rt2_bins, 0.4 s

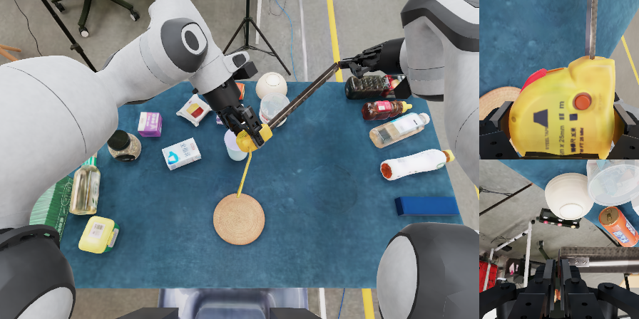R 706 -335 281, 50 49 -71, -70 71 0, 4. L 500 -81 248, -51 -49 -71, -50 -50 71, 67. Camera 215 -55 825, 38 0 -93, 0 -100 0

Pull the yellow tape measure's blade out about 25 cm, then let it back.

0 129 128 128 128 128 128 255 128 128 129 128 128 128 174
